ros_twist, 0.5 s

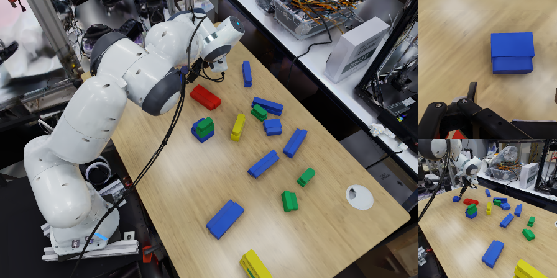R 481 454 69, -44 33 -84, 62 79 -2, 88. Camera 244 -407 978, 19 50 -85, 94 -35 0

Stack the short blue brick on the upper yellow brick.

twist: {linear: {x: 0.000, y: 0.001, z: 0.002}, angular: {x: 0.00, y: 0.01, z: 0.00}}
gripper: {position: 0.088}
